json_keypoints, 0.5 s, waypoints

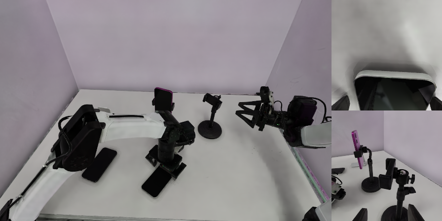R 382 -270 204, 46 89 -6, 89 -46 0, 47. L 235 8 14, -2 3 -100, -57 -82 -2, 95. Camera -152 -2 645, 76 2 -65, 3 -100 1
{"right": {"points": [327.1, -376.7, 211.0, 352.4, -254.9, 204.0, 412.3, -286.0, 203.8]}, "left": {"points": [237.8, 3.9, 133.9, 202.3, -39.0, 13.1, 267.9, 55.2, 14.9]}}

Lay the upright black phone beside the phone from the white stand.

{"right": {"points": [327.0, -376.7, 211.0, 352.2, -254.7, 204.0, 412.5, -286.1, 203.8]}, "left": {"points": [226.4, 28.0, 196.1, 224.7, -34.4, 78.6, 287.3, 61.9, 82.7]}}
